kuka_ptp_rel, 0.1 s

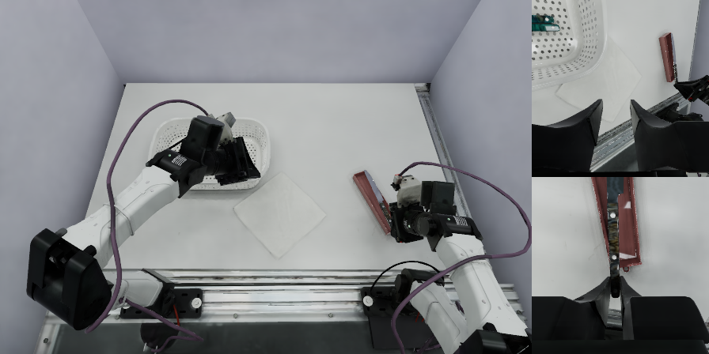R joints -8 47 26 -41 -9 -18, 175 -314 52, 47 9 -88, 20 -98 1, 12. L joints -29 77 59 -28 13 -39, 285 81 177, 48 -53 -69, -8 -82 57, 39. Camera -114 43 856, 50 -1 -87, -1 -100 0

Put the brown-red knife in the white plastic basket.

R: PTP_REL {A1 0.91, A2 -0.30, A3 1.11, A4 -0.16, A5 -1.78, A6 2.54}
R: GRIP(0.0)
L: PTP_REL {A1 1.11, A2 0.88, A3 0.15, A4 1.36, A5 2.76, A6 -0.08}
L: GRIP(40.0)
